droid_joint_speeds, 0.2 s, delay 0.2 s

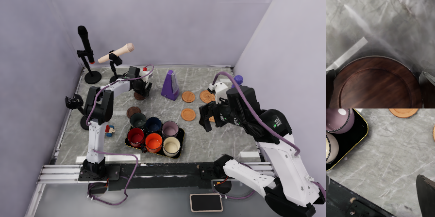R joints 30 54 81 -74 -1 0, 170 -202 303, 60 36 -71, 51 -86 0, 88. L joints -18 132 98 -20 13 17, 518 111 18, 48 -40 -78, -63 -78 1, 84. Camera -124 7 858, 51 -3 -86, -2 -100 2

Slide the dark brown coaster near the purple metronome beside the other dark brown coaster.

[0.00, 0.00, 0.00, 0.00, 0.00, 0.00, 0.00, 0.05, -0.09, -0.13, 0.04, 0.03, 0.04, 0.06]
